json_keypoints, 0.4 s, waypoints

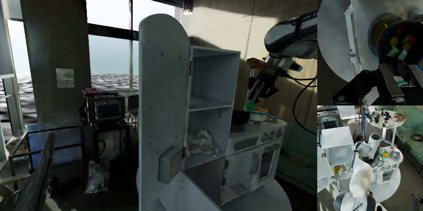R 497 -234 622, 36 0 -93, 93 -10 35, 31. Camera 60 506 743, 86 -45 -22, -46 -89 3
{"arm": {"points": [453.9, -234.2, 734.2, 472.8, -231.2, 612.9, 520.6, -236.3, 631.2]}}

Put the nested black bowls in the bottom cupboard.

{"arm": {"points": [506.9, -252.1, 663.6, 493.8, -235.2, 542.7, 545.0, -240.9, 547.5]}}
